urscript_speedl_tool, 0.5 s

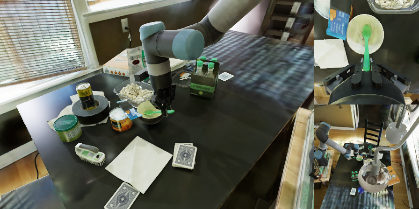R 17 435 540, 14 99 -10, 59 0 80, 19. Camera 525, -3 60 80, 100 4 0

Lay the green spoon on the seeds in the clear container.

speedl(in_tool([-0.011, -0.001, -0.072, 0.00, 0.25, 0.00]), a=5)
rq_move(255)
